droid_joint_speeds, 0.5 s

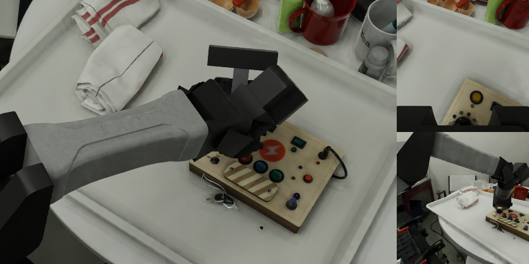R joints -22 148 127 -39 -35 -43, 567 -153 54, 60 37 -71, 51 -86 -2, 20. Camera 169 -383 817, 41 31 -86, 60 -80 0

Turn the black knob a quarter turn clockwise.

[0.06, -0.20, -0.43, 0.52, 0.31, 0.51, 1.00]
